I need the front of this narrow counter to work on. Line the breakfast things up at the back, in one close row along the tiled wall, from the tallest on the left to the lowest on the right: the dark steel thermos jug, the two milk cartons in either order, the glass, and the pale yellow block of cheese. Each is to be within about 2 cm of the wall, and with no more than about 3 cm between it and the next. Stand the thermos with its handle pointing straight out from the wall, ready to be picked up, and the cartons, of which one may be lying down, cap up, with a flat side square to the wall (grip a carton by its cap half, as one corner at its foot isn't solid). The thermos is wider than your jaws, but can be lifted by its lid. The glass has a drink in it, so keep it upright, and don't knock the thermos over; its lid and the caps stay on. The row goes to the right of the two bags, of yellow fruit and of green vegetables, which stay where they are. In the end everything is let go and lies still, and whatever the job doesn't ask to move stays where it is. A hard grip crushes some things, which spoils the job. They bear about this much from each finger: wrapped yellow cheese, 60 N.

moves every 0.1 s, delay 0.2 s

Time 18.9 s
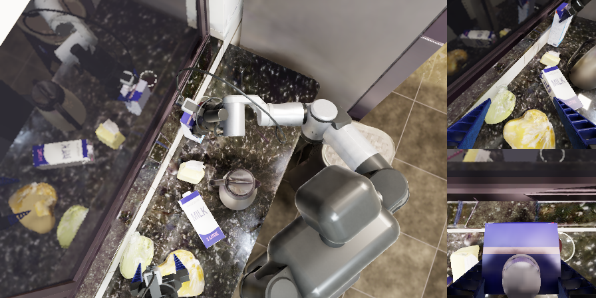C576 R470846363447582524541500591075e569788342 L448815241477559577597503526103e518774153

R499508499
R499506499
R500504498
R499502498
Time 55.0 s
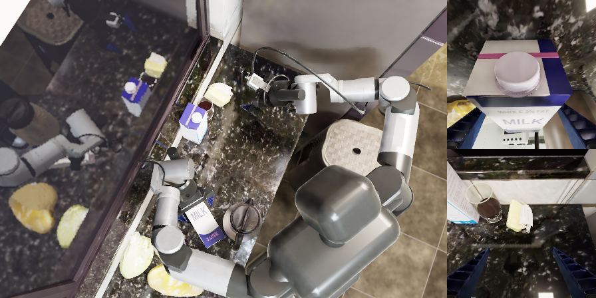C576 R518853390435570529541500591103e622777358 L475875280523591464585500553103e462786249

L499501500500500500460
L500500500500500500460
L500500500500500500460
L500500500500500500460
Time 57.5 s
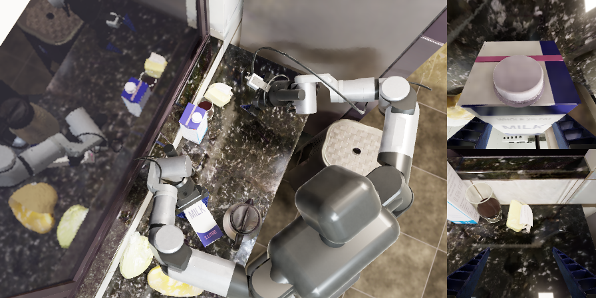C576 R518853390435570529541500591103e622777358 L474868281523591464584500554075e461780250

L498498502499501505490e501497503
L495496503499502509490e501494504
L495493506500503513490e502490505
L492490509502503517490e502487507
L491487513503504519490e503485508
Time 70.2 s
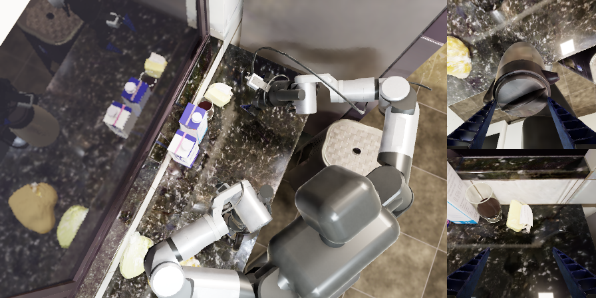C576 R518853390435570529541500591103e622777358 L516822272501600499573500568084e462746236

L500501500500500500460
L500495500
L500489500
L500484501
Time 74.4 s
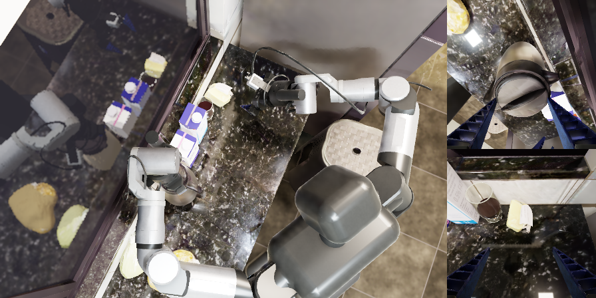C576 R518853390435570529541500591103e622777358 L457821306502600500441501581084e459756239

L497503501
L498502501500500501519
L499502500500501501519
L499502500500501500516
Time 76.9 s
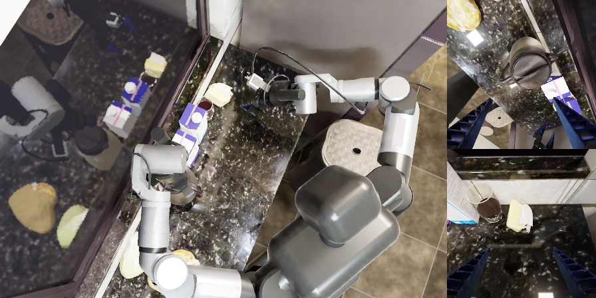C576 R518853390435570529541500591103e622777358 L463805303502600501442500581102e463744237

L507488497
L504493498
L501498499
hold
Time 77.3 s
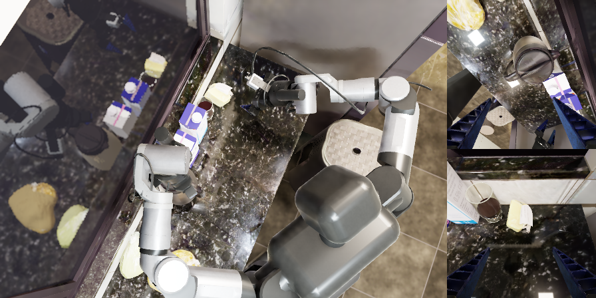C576 R518853390435570529541500591103e622777358 L465801302502600501442500581102e464743237

hold
hold
hold
hold
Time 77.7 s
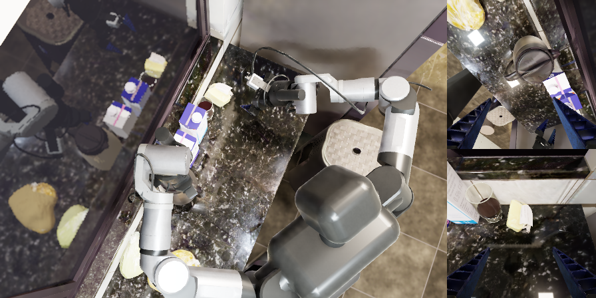C576 R518853390435570529541500591103e622777358 L465801302502600501442500581102e464743237

hold
hold
hold
hold
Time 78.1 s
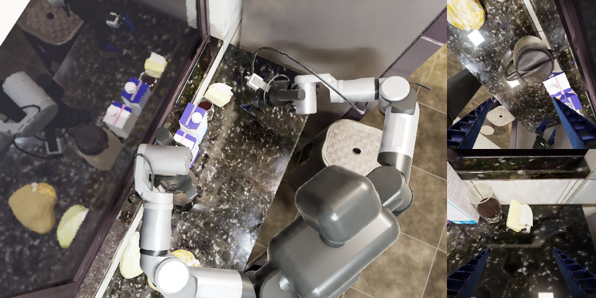C576 R518853390435570529541500591103e622777358 L465801302502600501442500581102e464743237

hold
hold
hold
hold
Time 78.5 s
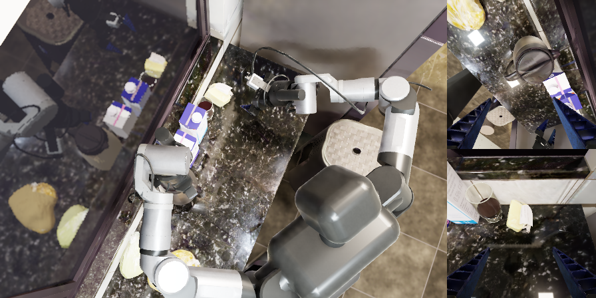C576 R518853390435570529541500591103e622777358 L465801302502600501442500581102e464743237

done
